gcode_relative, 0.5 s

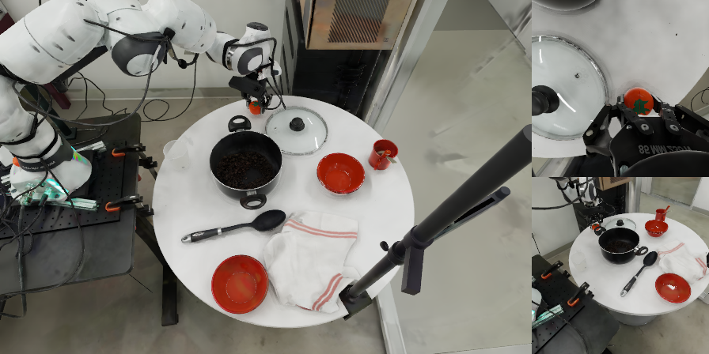R 627 284 23, -7 -9 -99, -75 66 -1, 58. Camera 500 -614 939, 10 52 -85, 98 -18 0

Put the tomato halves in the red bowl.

G91 G1 X3.0 Y2.7 Z31.5 A0.0 B0.3 C-0.1 S58.2
